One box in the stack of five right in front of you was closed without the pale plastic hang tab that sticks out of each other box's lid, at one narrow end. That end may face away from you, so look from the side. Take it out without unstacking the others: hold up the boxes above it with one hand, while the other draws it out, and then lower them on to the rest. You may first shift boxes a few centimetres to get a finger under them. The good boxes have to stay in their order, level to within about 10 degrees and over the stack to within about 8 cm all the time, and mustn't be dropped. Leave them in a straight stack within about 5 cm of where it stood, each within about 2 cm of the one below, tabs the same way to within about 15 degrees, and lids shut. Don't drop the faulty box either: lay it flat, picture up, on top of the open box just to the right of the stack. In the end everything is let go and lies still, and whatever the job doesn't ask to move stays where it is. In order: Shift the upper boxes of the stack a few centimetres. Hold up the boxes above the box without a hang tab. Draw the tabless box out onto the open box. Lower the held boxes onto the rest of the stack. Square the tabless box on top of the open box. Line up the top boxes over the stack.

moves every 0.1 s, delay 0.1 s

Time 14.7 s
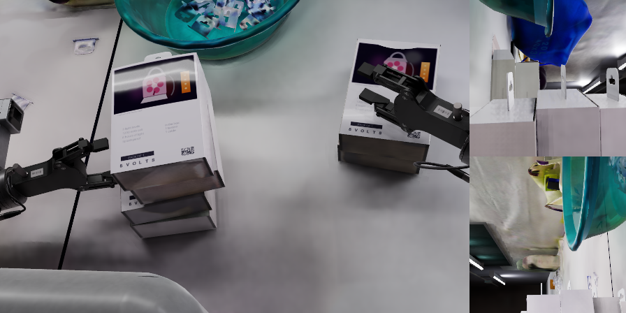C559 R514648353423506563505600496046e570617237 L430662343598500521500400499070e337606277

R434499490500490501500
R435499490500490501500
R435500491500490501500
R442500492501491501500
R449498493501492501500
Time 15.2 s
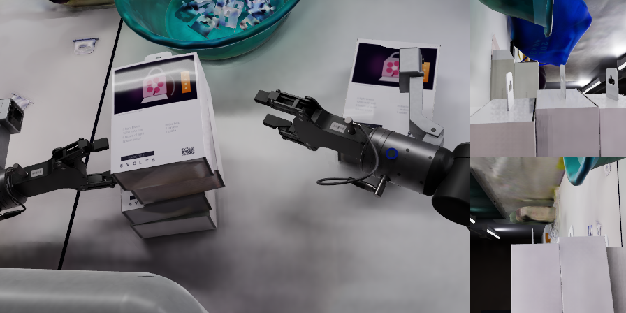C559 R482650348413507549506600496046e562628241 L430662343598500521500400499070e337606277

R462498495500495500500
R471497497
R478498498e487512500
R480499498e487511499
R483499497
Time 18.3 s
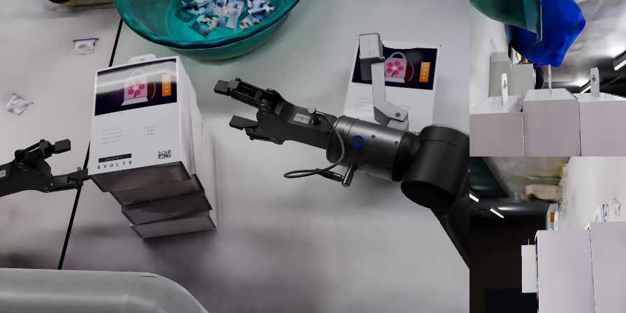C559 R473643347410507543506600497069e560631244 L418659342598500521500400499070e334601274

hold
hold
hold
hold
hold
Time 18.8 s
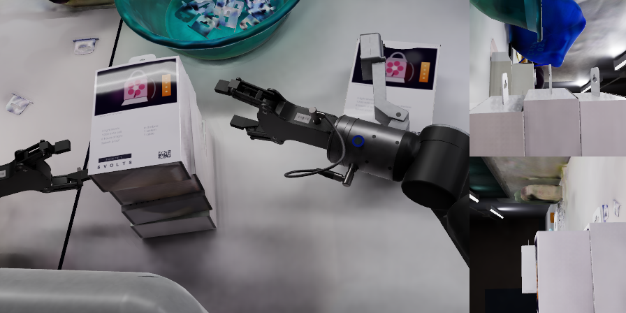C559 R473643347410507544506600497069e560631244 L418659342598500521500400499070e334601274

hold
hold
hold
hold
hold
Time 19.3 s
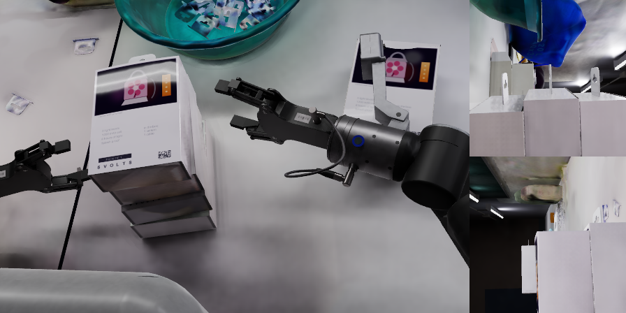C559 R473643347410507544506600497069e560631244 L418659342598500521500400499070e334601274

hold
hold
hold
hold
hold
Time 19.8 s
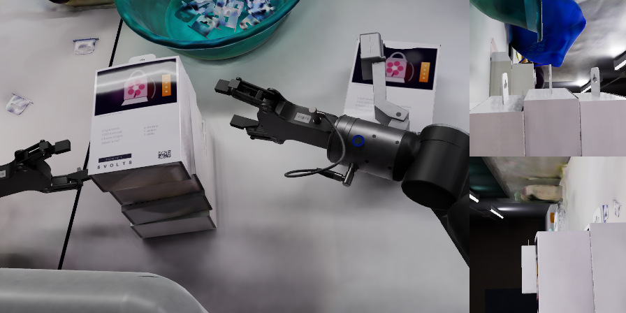C559 R473643347410507544506600497069e560631244 L418659342598500521500400499070e334601274

done
